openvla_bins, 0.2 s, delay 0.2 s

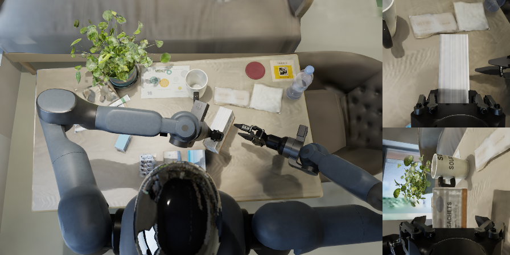R 171 6 1186, -85 -32 41, 29 36 89, 93. L 94 27 1191, 39 10 92, 86 31 -40, 51. Camera 1267, 1 -31 -95

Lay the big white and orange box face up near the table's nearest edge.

115 123 133 128 127 127 204 128 128 128 128 128 128 116
